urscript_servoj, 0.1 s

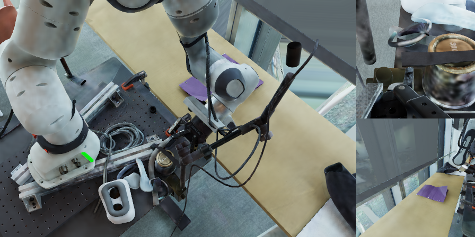R joints -6 35 -18 -126 -15 104 -17, 227 -213 169, -87 -2 -49, -3 100 0, 70. Camera 15 -503 990, 32 41 -86, 79 -62 0
servoj([-0.1066, 0.6126, -0.3125, -2.1912, -0.2622, 1.8073, -0.2924])
rq_move(52)

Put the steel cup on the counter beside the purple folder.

servoj([-0.1016, 0.5995, -0.3124, -2.2136, -0.2611, 1.8082, -0.2794])
